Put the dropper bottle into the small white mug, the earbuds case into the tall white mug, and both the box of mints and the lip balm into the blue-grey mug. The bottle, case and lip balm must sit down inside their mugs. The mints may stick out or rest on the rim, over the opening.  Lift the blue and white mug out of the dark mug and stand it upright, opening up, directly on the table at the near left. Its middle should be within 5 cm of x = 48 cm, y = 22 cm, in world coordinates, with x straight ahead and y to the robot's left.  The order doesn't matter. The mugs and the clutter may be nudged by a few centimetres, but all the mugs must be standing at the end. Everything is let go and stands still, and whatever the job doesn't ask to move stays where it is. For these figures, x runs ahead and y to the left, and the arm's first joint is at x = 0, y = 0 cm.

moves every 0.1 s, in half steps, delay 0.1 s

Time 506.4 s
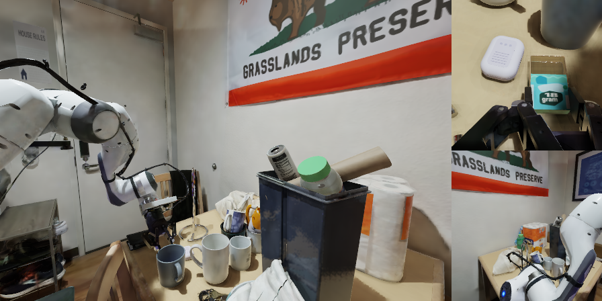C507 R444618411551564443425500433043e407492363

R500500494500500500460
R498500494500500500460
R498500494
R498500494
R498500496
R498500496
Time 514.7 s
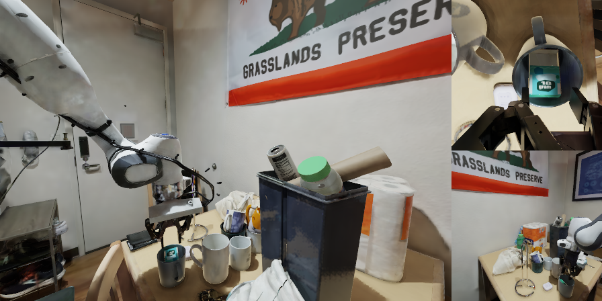C507 R455590388503599510409507459049e389457314

R479470582455496459500
R499508582441494461520
R519540584430492465520
R541574583426494473516
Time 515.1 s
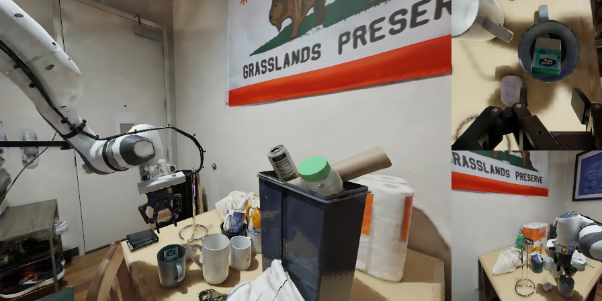C507 R450585396527595484415516451062e389459319

R553602585424496481506
R557618577434500487500
R557622567442502489500
R551608551458504493500
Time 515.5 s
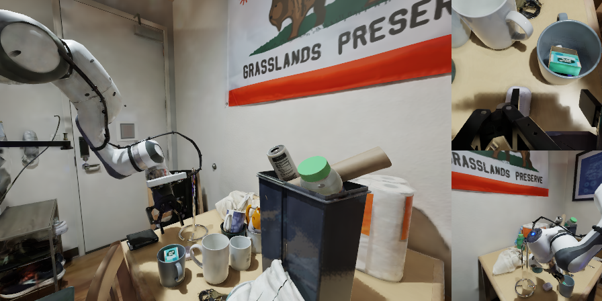C507 R455597406539580454418507443068e405471340

R544588537468504494500
R534556524480504496500
R524530516486504498500
R518514510492504498500
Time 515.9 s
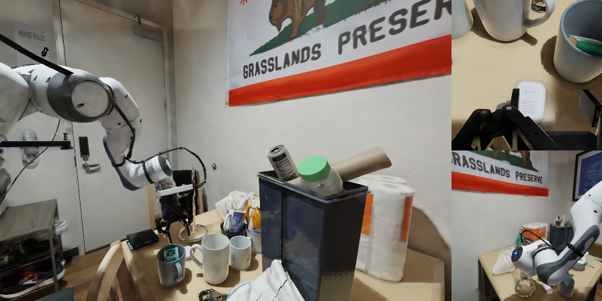C507 R458605409540575447418503443068e411481351

R516508506494502498500
R514510502494502500500
R512512498492502500500
R508514498494500500500
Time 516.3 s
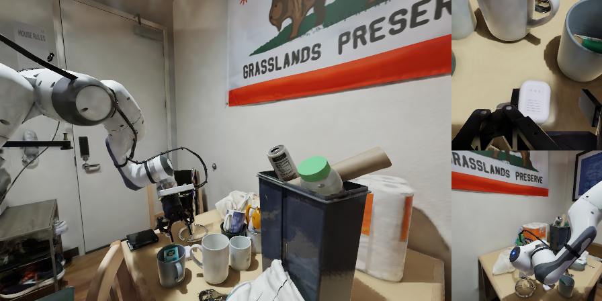C507 R459604409540574446417503444068e412483352

R506514502
R502510502
hold
hold
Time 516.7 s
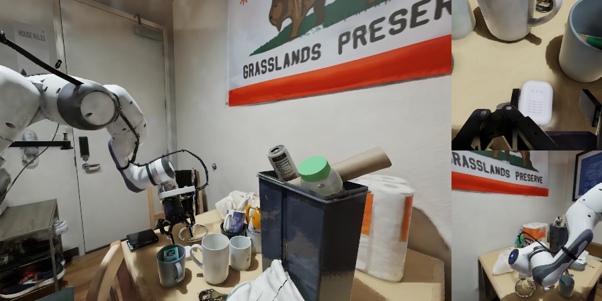C507 R460607409540573444417502444068e412485354

R502494500
R500494498
R500496498
R500496496
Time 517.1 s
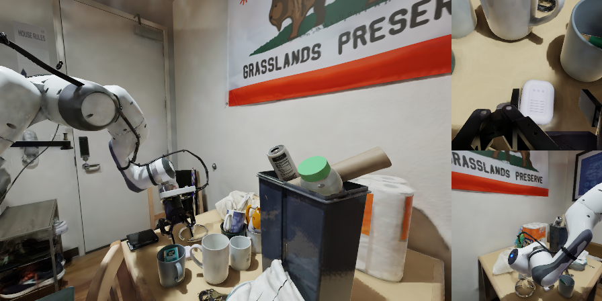C507 R460606410540573444417502444068e412485354

R500496496
R500496496
R500496496
R500496496
R498498496
R498498496
R498498496
R498500496
R498500496
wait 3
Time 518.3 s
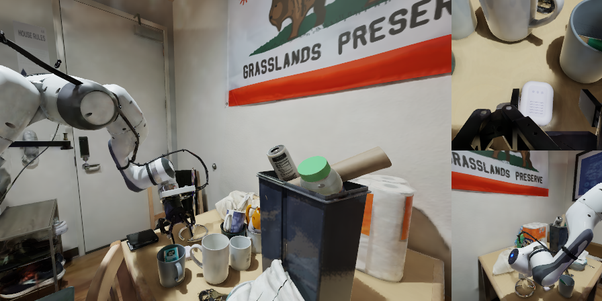C507 R460606409540573444418502443068e412484354

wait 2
R506518504
R510534506
R514550510
R514564514
R512568518
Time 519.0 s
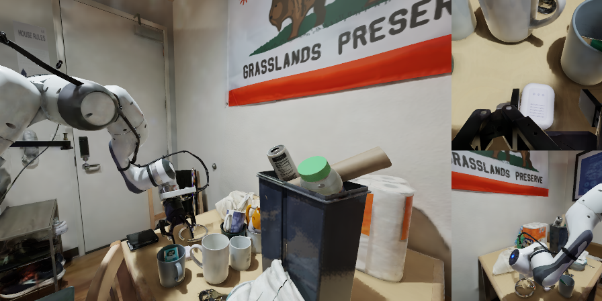C507 R461609408540573444418502443068e413486354

R510564520
R508552524
R506542524
R504532524
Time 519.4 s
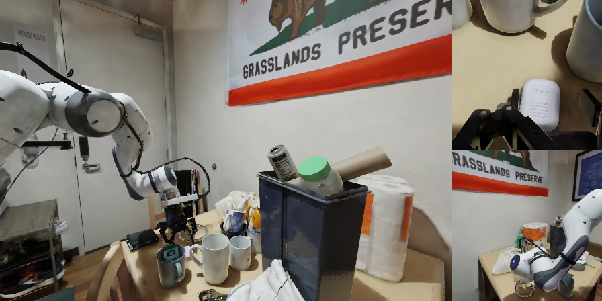C507 R462615408540573444418500443068e414489356

R504524524
R504520524
R504518522
R504518522
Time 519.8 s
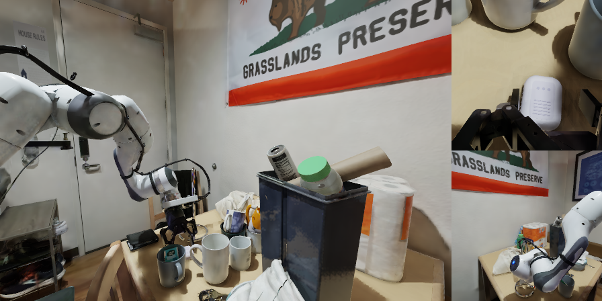C507 R462616408539573444418500443068e415490357

R504518522
R502518518502502498460
R502514512500502498460
R502508506500502500460
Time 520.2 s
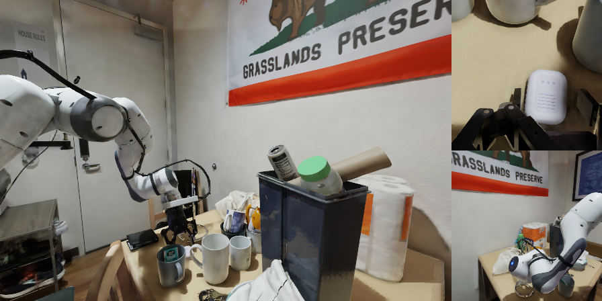C507 R462618411540573444418502443054e415491358

R502502502500500500460
R502496500500500500460
R500498498500500500460
R500498496500500500460
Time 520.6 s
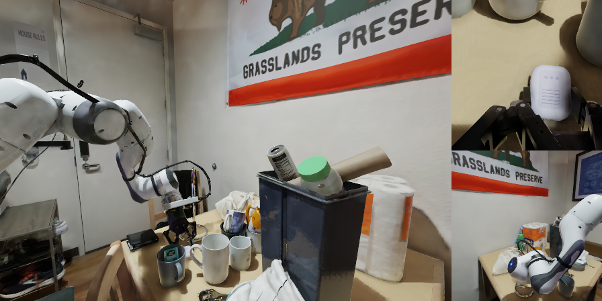C507 R462618411540573444417502444046e415492358

R500498496
R500498496
R500498496
R498498496
R498476496
R496454494
R488432490504502500490
R480412484508504500490
R468398478514506500490
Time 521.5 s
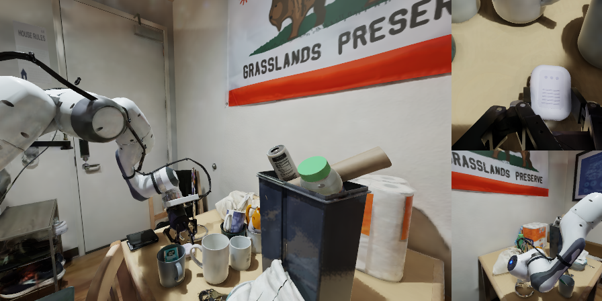C507 R463614413541574446417505444046e414489356

R458392471518508500490
R448378473526508496490
R442368475530508492490
R440350477540510489490
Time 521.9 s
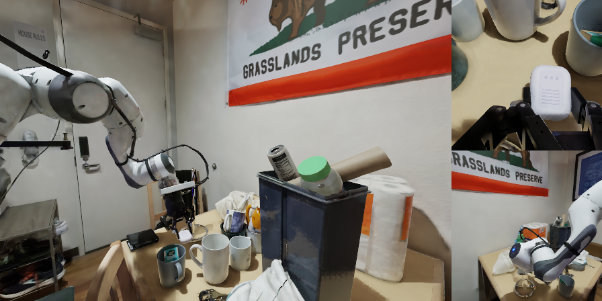C507 R459598413541578452416513448046e408478348

R440338477546512485490
R466344466558518489490
R491354452564522495490
R535384428570530507490
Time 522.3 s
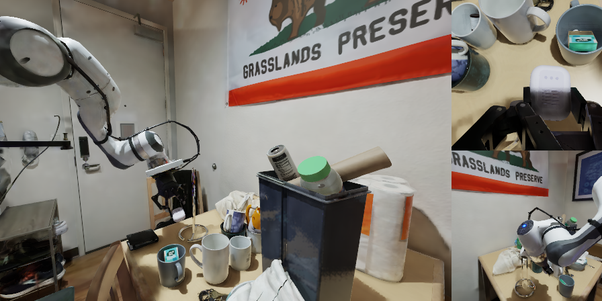C507 R455576415543585471414530460046e397464332

R567410413572536517490
R599454399566536529490
R619490394560534535490
R619526402545528539490
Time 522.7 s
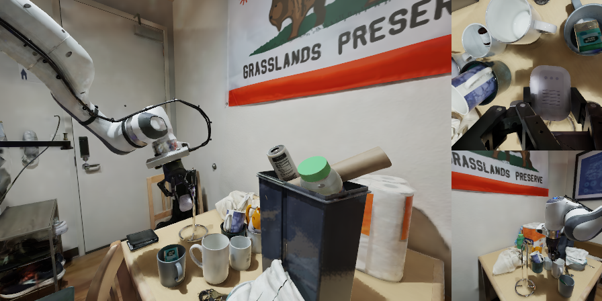C507 R469565403529596496405528489046e390457316

R615550412535524538490
R597558435528518536490
R583560457524514532490
R562548483522512526490
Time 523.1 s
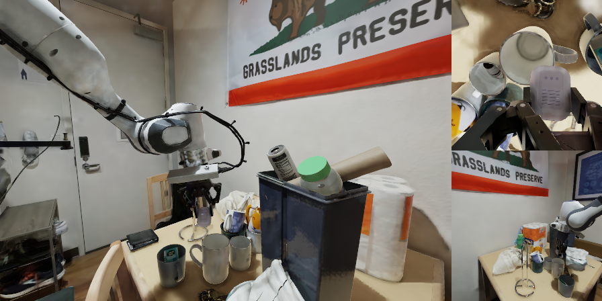C507 R485573387510599509401510506046e395458314

R546536499520510522490
R528520508514504514490
R514508512510500508490
R506498514506498504490
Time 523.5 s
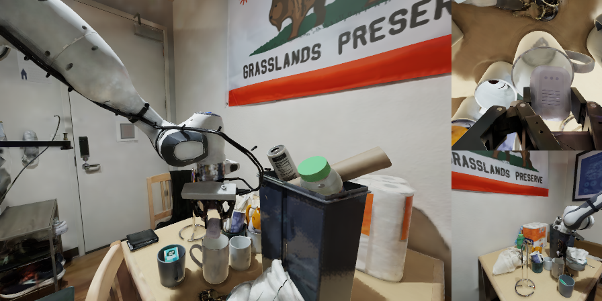C507 R491578385503599515401501512046e401460316

R502494512506498502490
R500494512
R500494510
R500496508
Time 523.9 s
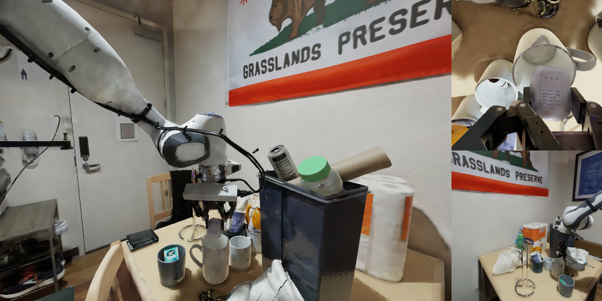C507 R491578386502599517401500512046e402460316

R500496506
hold
hold
hold
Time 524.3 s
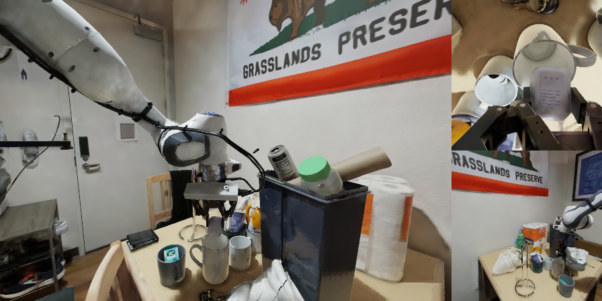C507 R491577387502598518401500511046e402460316

hold
hold
R498522498
R498540498
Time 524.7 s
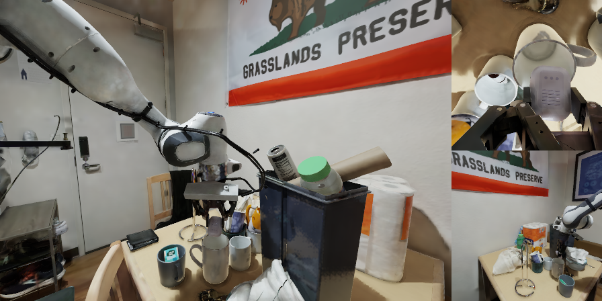C507 R491578387502598518401500511046e403461317

R500560498
R502572500
R502578500
R500578498
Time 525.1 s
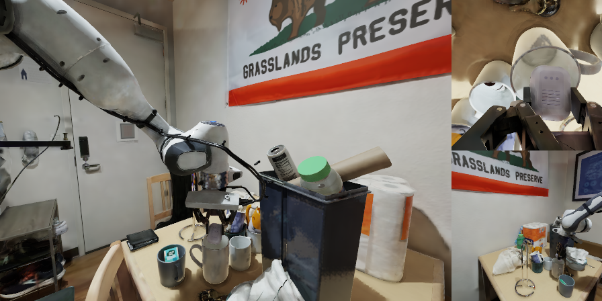C507 R491586387500598517401498511046e406462319

R498570498
R498560498
R498544498
R498532496
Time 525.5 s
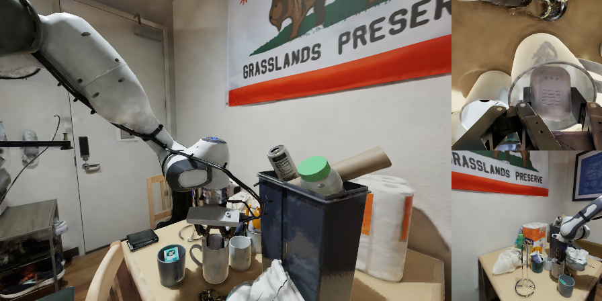C507 R491596388500599517401498511046e411465322

R498518496
R498508496
R498502496
R496500496
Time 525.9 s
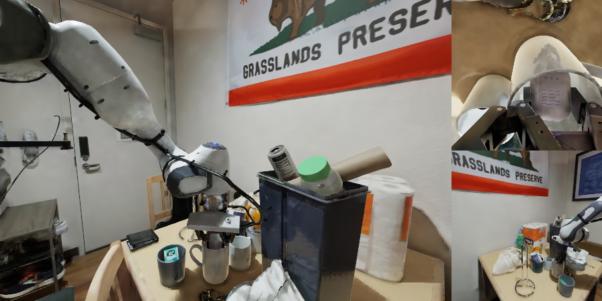C507 R492598388500598517401498511046e413466322

R496500496500500496514
R496500494
R496498494
R496498494
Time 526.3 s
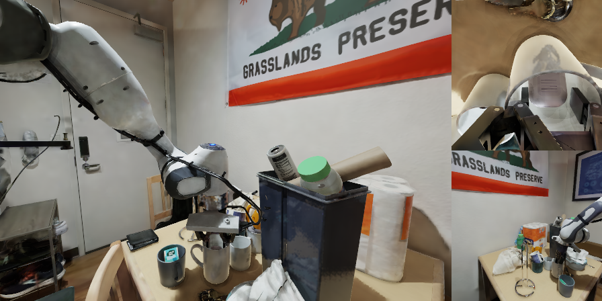C507 R492599388502598518401500511050e412466322

R496498494
R496498494
R496498496
R498498496
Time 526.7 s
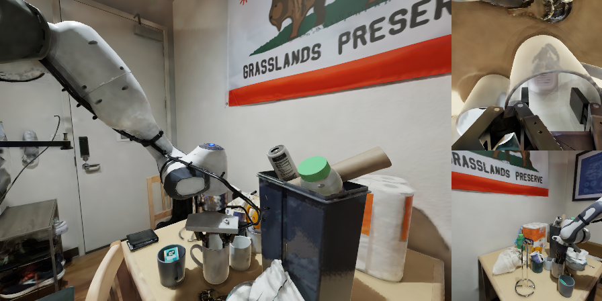C507 R491599387502598518401500511050e412466322

hold
hold
R502480498498500500493
R502460500498500500493
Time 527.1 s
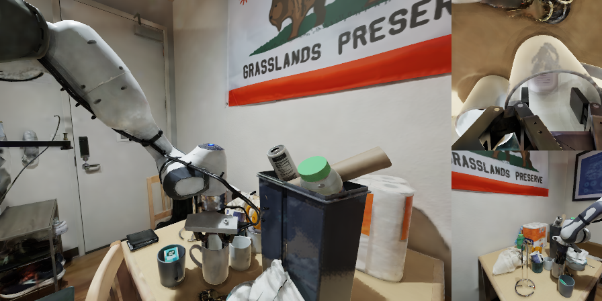C507 R491599387502598518401500511050e411465322

R502436500498500500493
R500414502
R500414502
R500422504496504504500
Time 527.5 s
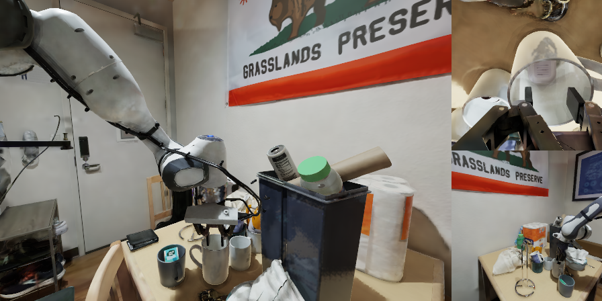C507 R491589387503598518400501510043e408463319

R500500500500500500500
R500500500
R500514500
R504508504
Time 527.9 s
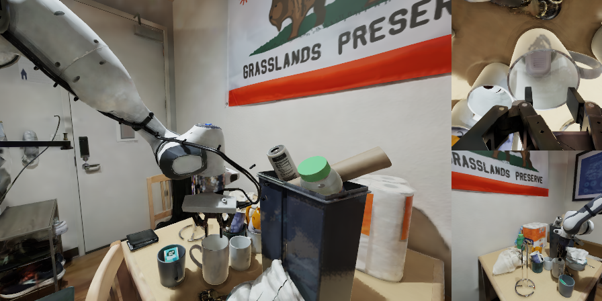C507 R490585386502598518400501510043e404461317

R508504506
R508504506
R508504506
R506506506
R506506506
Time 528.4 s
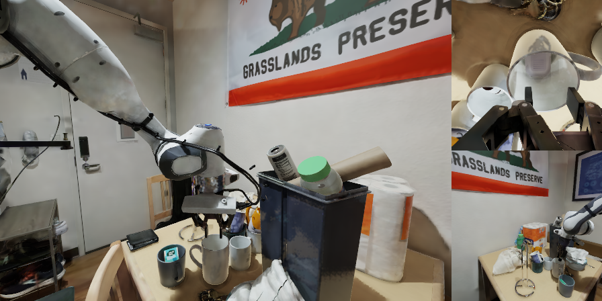C507 R490585386503598518400501510043e404461317

R504506506
R504504506
R504502506
R504500506
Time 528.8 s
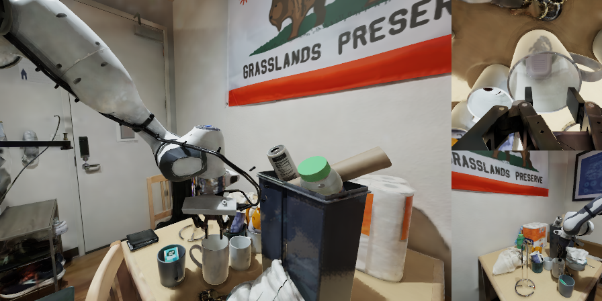C507 R491586386503598518400501510043e405461318

R502498504
hold
hold
hold
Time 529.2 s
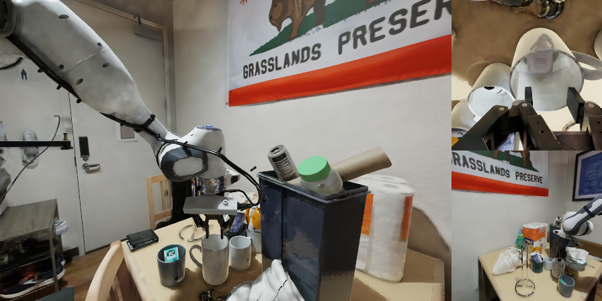C507 R491586387503598518400501510043e405462318

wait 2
R500484510496502500489
R500468520492506498489
R503442548486512488493
R505422572482516480500
